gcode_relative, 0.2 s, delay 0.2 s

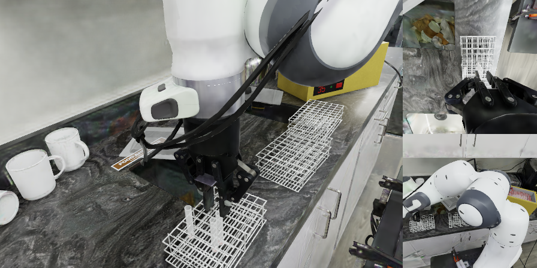R 341 448 102, -1 0 -100, -98 -20 1, 27. Camera 105 671 414, 66 -57 -49, -68 -73 -7

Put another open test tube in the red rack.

G91 G1 X0.0 Y0.0 Z0.0 A0.0 B0.0 C0.0 S26.7
